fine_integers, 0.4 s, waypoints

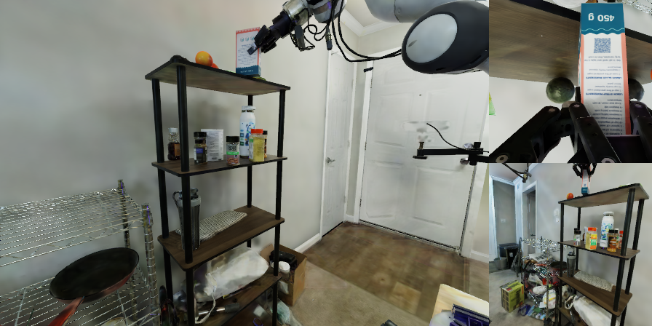R 726 -26 436, 73 38 -56, -46 89 0, 33. Camera 126 541 149, 74 -65 -17, -66 -75 1
72579,-2579,43649,-5151,21226,2744,3320

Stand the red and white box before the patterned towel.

72008,-2973,45626,-5127,21182,2703,18
